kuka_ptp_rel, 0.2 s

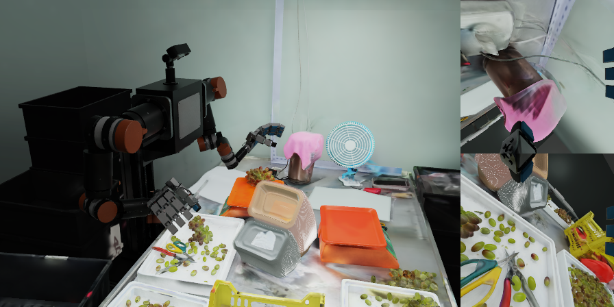R joints 89 -82 24 83 -102 -124 -48, 299 -451 199, 74 8 -67, -11 99 1, 142, tips -102 -34 150, -164 -201 127, -135 -219 125, -105 -237 123. L joints 75 90 -29 -76 -77 -129 43, 388 476 200, 92 -2 -39, 1 100 -2, 144, tips -105 36 147, -157 205 127, -127 221 126, -95 234 127. Camera 900 -1678 935, -32 88 -34, 94 34 0

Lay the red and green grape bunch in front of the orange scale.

R: PTP_REL {A1 1.68, A2 -1.47, A3 -4.07, A4 3.36, A5 2.48, A6 8.01, A7 -6.25}
R: GRIP(141.5)
